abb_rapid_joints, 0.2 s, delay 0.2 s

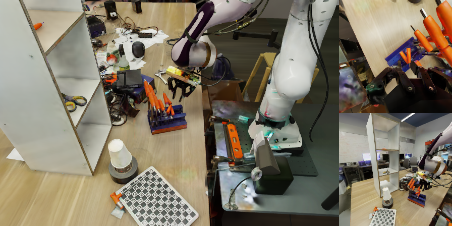R joints -11 3 -9 -155 45 162 45, 398 -146 199, 21 16 -96, 94 -32 15, 28. Camera 356 726 943, 7 -71 -70, -100 -9 0
MoveAbsJ [-11.4,3.4,-8.6,-154.9,45.0,161.8,44.8], vmax, fine, tool0;
g_MoveTo 27.7;

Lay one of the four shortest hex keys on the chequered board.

MoveAbsJ [-11.6,9.5,-7.1,-149.9,49.5,163.0,39.1], vmax, fine, tool0;
g_MoveTo 28.5;
